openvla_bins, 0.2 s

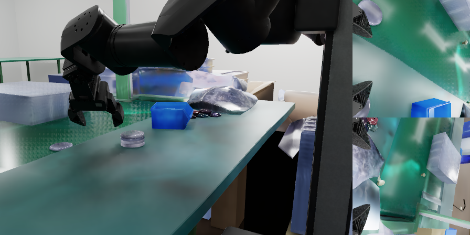R 206 -272 1359, -81 54 23, 12 -23 97, 92. L -205 20 867, -3 51 86, 100 3 2, 76. Camera 257, 0 -98 -22

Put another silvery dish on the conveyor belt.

128 128 128 128 128 128 255 178 122 116 125 175 134 211
